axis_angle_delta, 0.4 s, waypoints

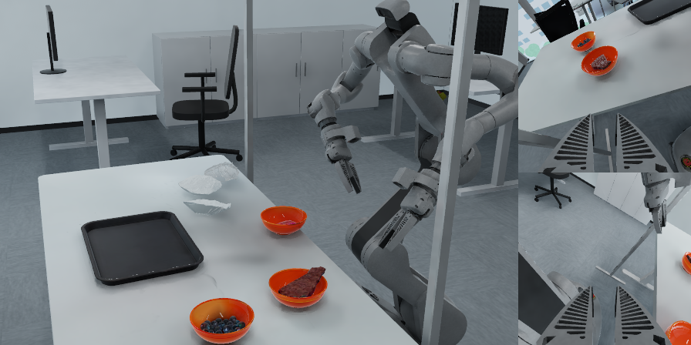R 138 53 116, -12 72 -69, 81 47 35, 40. L 204 463 116, 68 26 -68, 1 -94 -35, 39. Base. Camera 889 1817 864, -22 -91 -34, -97 23 0

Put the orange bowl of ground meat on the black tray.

right position: 0.0 0.0 0.0; rotation: 0.21 0.88 0.42 0.1; gripper: 4.0
left position: 0.0 0.0 0.0; gripper: 4.1
base: 1.9 -0.2 -0.7
